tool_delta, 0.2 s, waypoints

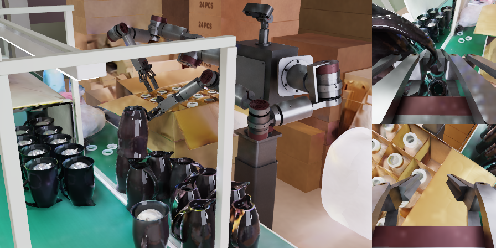R -170 598 2172, 45 87 -21, -39 -2 -92, 56. L -175 608 1705, -74 61 28, 43 12 89, 11. Camera 936, 0 34 94, 100 0 0

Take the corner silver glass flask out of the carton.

R492461528510493485513 L503498499501501501489
